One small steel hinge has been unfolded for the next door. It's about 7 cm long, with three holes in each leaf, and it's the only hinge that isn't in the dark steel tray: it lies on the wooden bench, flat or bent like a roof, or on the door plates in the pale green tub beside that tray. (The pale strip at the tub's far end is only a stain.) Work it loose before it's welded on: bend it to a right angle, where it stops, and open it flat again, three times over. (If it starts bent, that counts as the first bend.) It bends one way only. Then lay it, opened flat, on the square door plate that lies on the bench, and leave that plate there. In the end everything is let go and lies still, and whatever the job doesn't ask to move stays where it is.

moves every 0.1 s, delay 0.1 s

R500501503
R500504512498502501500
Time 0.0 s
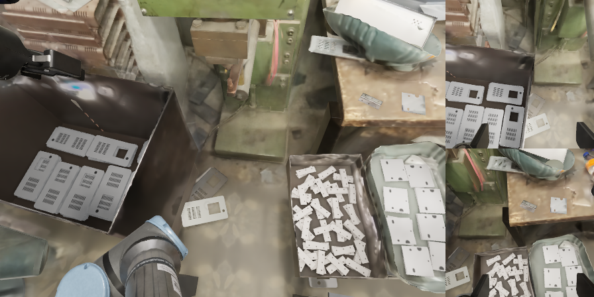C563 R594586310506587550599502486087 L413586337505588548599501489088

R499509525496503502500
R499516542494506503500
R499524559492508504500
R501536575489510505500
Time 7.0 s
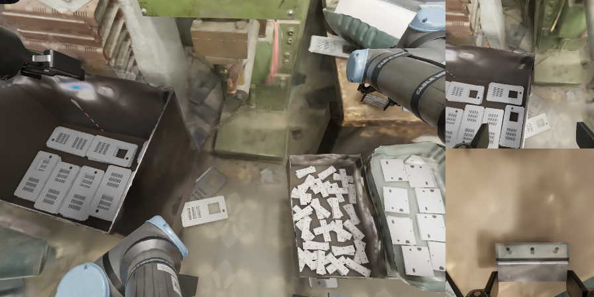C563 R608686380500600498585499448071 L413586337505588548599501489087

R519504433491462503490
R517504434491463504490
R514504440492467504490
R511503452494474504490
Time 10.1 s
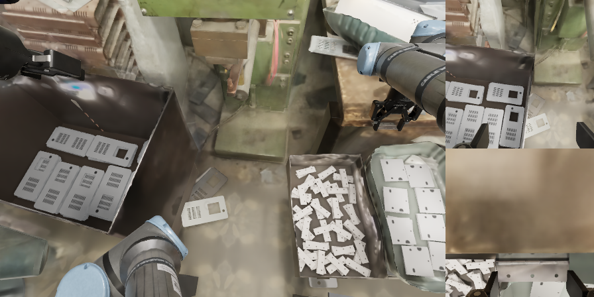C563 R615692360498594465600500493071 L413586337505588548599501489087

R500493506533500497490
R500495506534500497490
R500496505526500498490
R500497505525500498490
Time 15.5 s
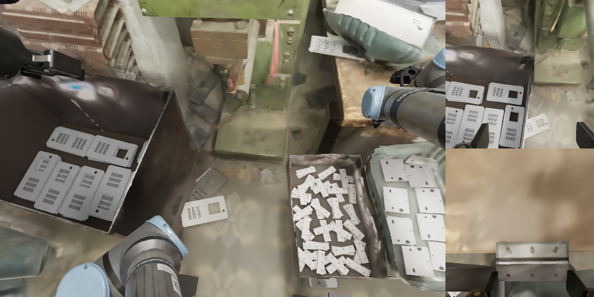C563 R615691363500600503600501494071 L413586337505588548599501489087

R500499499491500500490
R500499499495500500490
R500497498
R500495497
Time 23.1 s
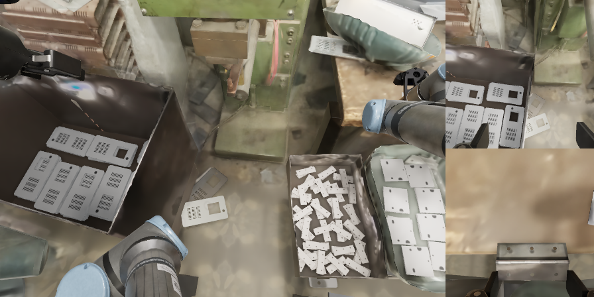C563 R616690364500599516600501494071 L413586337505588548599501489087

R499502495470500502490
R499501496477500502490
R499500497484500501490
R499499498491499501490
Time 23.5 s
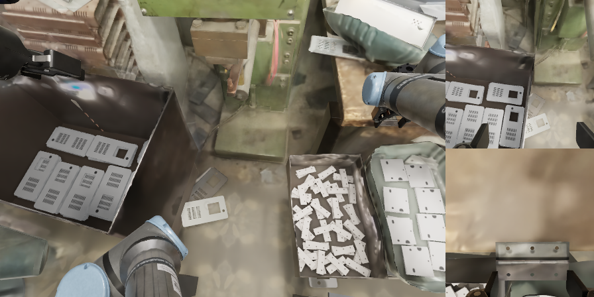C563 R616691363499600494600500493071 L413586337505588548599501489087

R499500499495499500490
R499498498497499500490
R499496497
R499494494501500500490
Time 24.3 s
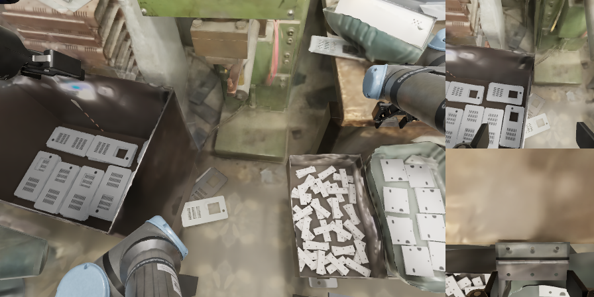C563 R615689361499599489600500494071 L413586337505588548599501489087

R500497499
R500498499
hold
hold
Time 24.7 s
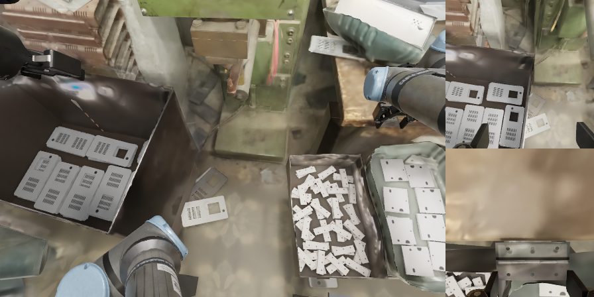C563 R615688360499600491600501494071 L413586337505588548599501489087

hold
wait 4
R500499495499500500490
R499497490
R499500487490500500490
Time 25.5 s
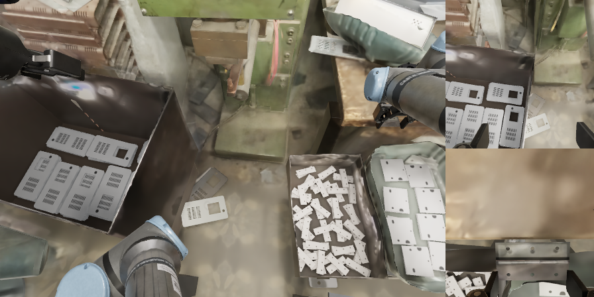C563 R615688360499600491600501494071 L413586337505588548599501489087

R499504486482500501490
R500510492476500502490
R500515499472500502490
R499514502476500502490
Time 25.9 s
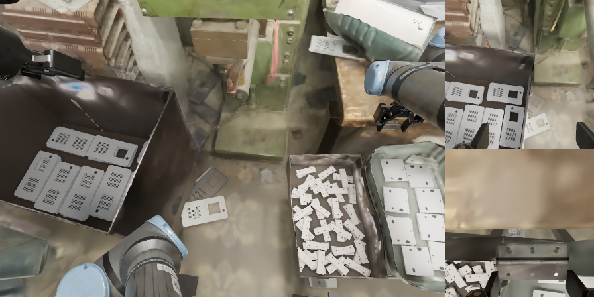C563 R615689357498598480600500494071 L413586337505588548599501489087

R500514506476500502490
R500514507477500502490
R500511507481500501490
R500507505485500501490
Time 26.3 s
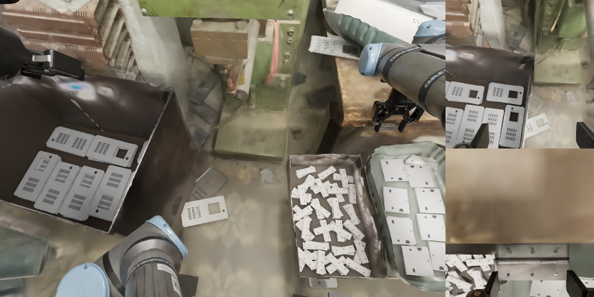C563 R615692358497592461600501494071 L413586337505588548599501489087

R499500504495500500490
R499494503503500500490
R499491503513500499490
R499489504521500498490
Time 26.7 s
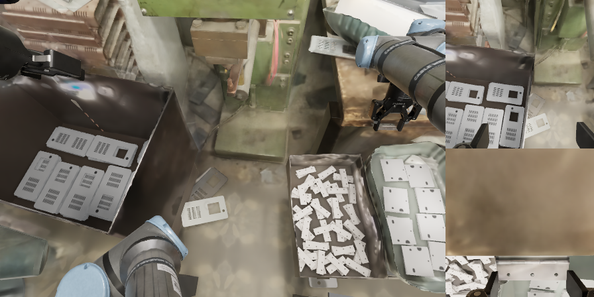C563 R615692359497589454600500493071 L413586337505588548599501489087

R500490504527500498490
R500493504530500497490
R500495505532500497490
R500497505533500497490
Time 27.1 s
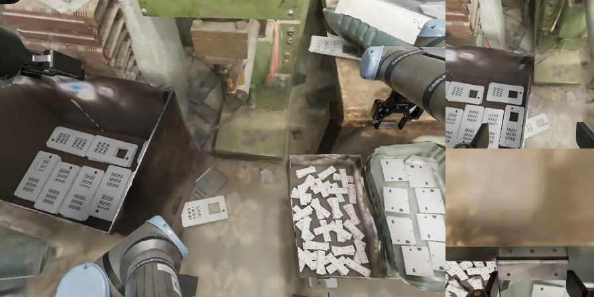C563 R615690360498596473600500493071 L413586337505588548599501489087

R500499505534500497490
R501501505534500497490
R501502505534500497490
R501503505534500497490
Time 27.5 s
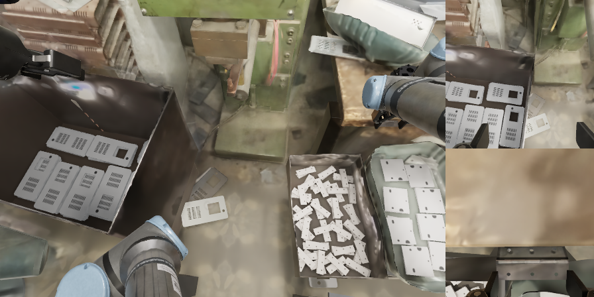C563 R615690362500600501600500494071 L413586337505588548599501489087

R500503505533500497490
R500503505531500497490
R500502503523500498490
R500501502515500499490
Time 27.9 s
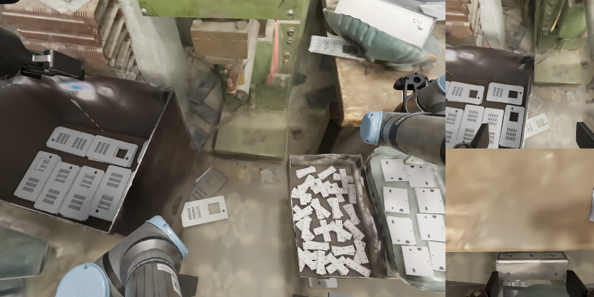C563 R615691363502596528600500494071 L413586337505588548599501489087

R500501501508500499490
R500501501504500500490
R499498496
R499494490500500500490
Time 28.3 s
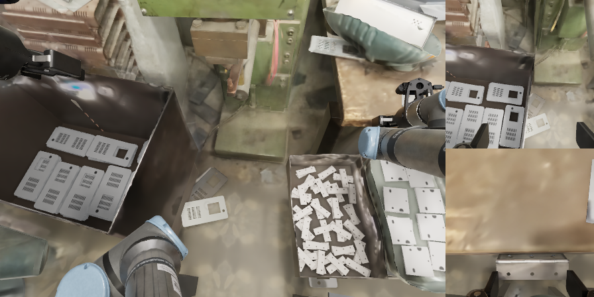C563 R615691363502593537600500494071 L413586337505588548599501489087

R499492487
R499488489501500500490
R500486492503500500490
R500488500507500499490
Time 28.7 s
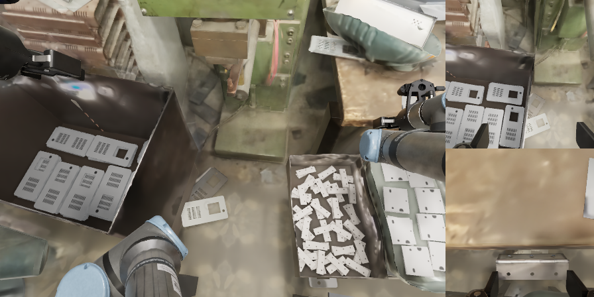C563 R615690361502593538600500494071 L413586337505588548599501489087

R501489507511500499490
R501493514513500499490
R501497519514500499490
R501501517511500499490
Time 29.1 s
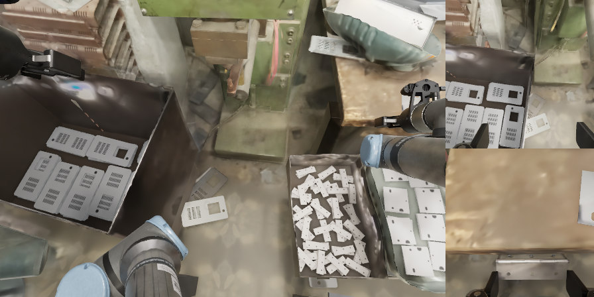C563 R615687362503589545600500494071 L413586337505588548599501489087

R501504518510500499490
R501506519509500499490
R501506516508500499490
R501507514506500500490
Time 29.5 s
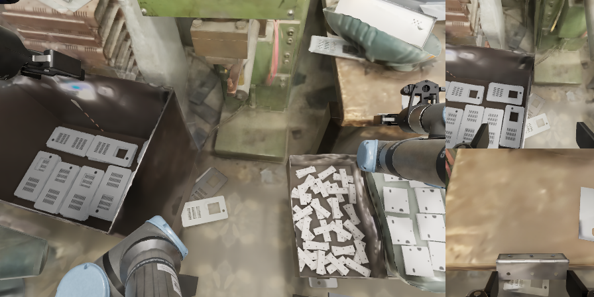C563 R616687367503584554600500494071 L413586337505588548599501489087

R501507512504500500490
R500507506499500500490
R500506500495500500490
R500504494489500501490
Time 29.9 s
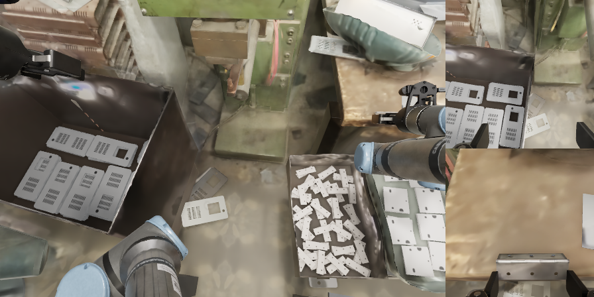C563 R616688369503582557600500494071 L413586337505588548599501489087

R499503490485500501490
R499500490485500501490
R498500489482500501490
R498500489480500502490
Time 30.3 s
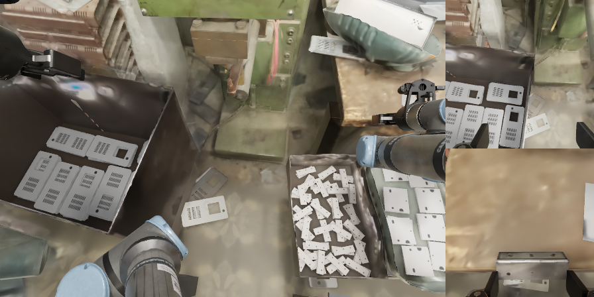C563 R616689367503588548600500494071 L413586337505588548599501489087

R498500490480500502490
R499500490477500502490
R499501490475500502490
R499501492478500502490
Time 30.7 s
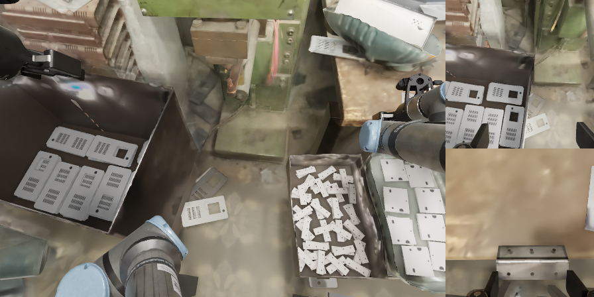C563 R616690365502595532600500494071 L413586337505588548599501489087

R499501493475500502490
R499501494473499502490
R499501495471499502490
R499501495470499502490
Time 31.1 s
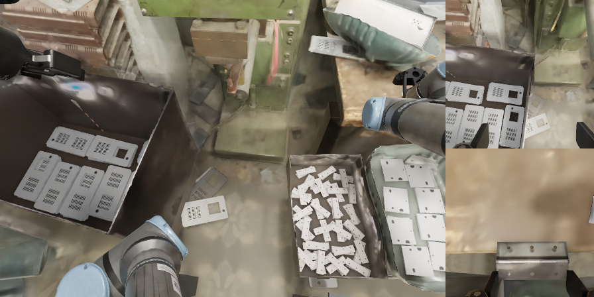C563 R616690363500599513600500494071 L413586337505588548599501489087

R499500496477500502490
R499500497484500501490
R499500498491500501490
R499500499495500500490
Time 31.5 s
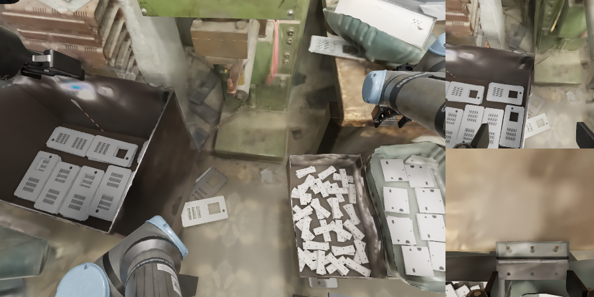C563 R616690362499600493600500494071 L413586337505588548599501489087

R499498498
R499496497
R499494494501500500490
R499491492504500500490
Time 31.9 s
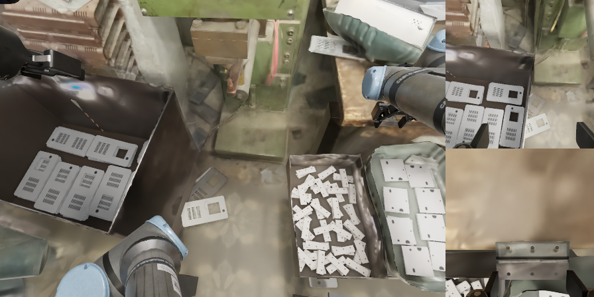C563 R615690362499599490600500494071 L413586337505588548599501489087

R499492493504500500490
R499494495504500500490
R500496497
R500497498
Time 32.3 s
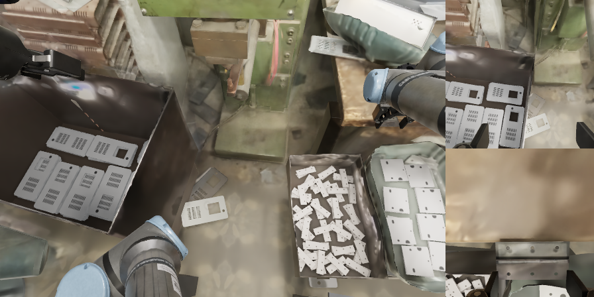C563 R615689360499600493600500494071 L413586337505588548599501489087

R500498499
R500498499
hold
hold
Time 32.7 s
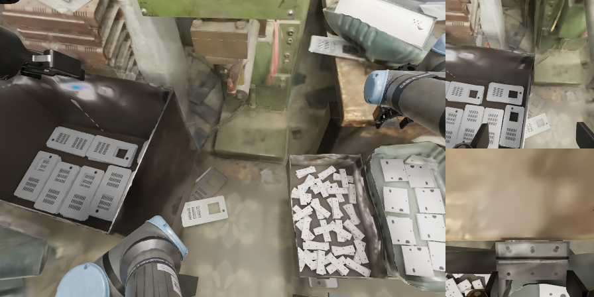C563 R615688360499600494600500494071 L413586337505588548599501489087

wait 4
R501500501
R503500502500497500490
R506499505500493500490
R511499508500489500490
R515498511500484500490
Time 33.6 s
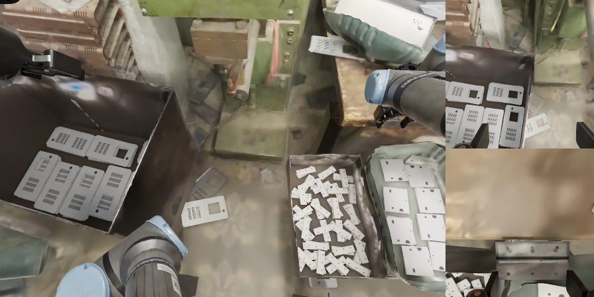C563 R616688361499600494600501497071 L413586337505588548599501489087

R520498513501479500490
R524497516501475501490
R528496518501471501490
R532496520501468501490
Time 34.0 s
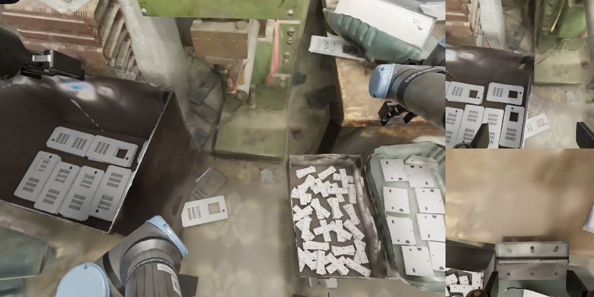C563 R620687364500600495599501512071 L413586337505588548599501489087

R535495520501466500490
R537495521501464500490
R539494521501462500490
R541494520501461500490
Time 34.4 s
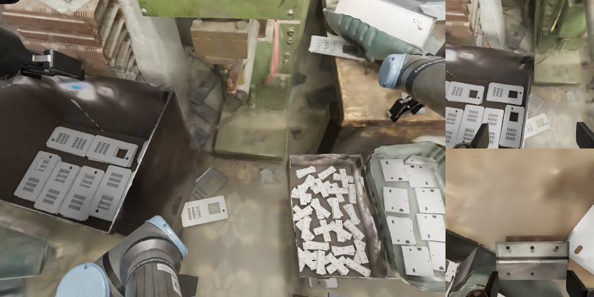C563 R628685369501600496592501539071 L413586337505588548599501489087

R542494519500460500490
R543495518500461500490
R543495517500461500490
R542495515500463500490
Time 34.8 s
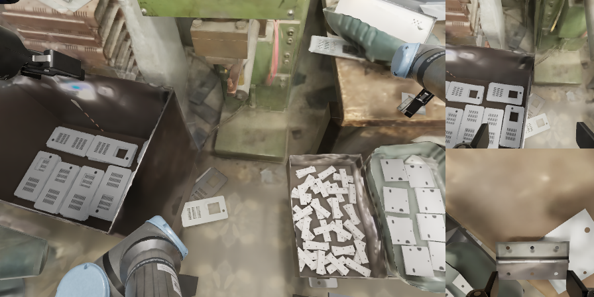C563 R637684373502600497575501566071 L413586337505588548599501489087

R540496514500464499490
R538496512500467499490
R535497510500469499490
R531497509500473499490
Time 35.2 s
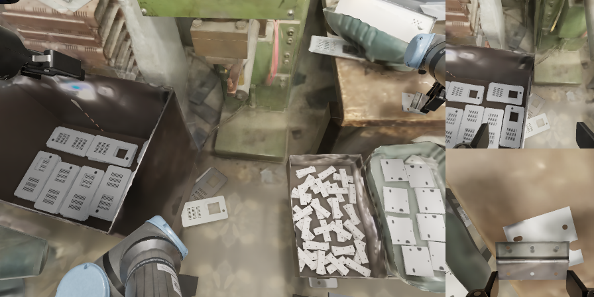C563 R647682377503600498552500586071 L413586337505588548599501489087

R526498507500477500490
R521498505500481500490
R516499504499486500490
R510500502499491500490
